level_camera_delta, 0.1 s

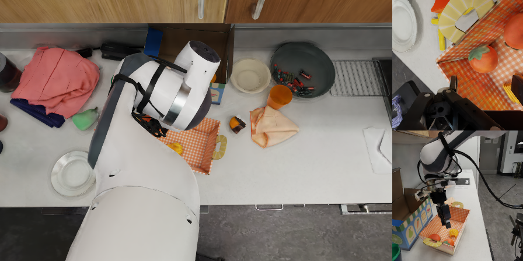R -128 670 198, -43 87 -25, 72 50 48, 70. Camera 795, 0 95 30, 100 -1 0

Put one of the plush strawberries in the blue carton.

R510502510497502496499
